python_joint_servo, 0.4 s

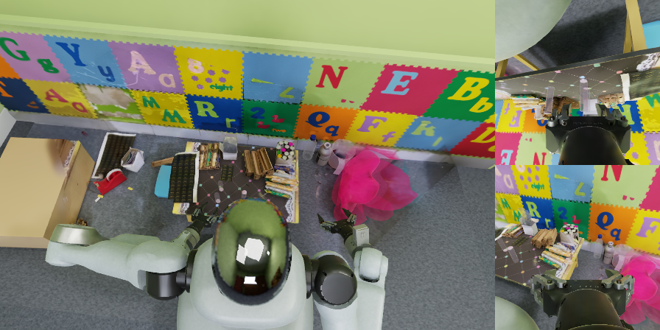R joints -120 76 71 137 18 -32 -37, 299 -323 214, 78 22 -58, 27 -96 1, 102. L joints 28 -21 80 -120 130 24 47, 351 165 85, 83 -31 -47, 35 94 0, 53. Camera -116 13 1342, 48 0 -88, 3 -100 2
right.servo_j([-2.089, 1.321, 1.236, 2.390, 0.319, -0.560, -0.648])
right.gripper.move(0.102)
left.servo_j([0.495, -0.360, 1.400, -2.102, 2.277, 0.411, 0.813])
left.gripper.move(0.053)

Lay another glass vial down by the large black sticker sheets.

left.servo_j([0.494, -0.368, 1.396, -2.099, 2.259, 0.405, 0.823])
left.gripper.move(0.054)
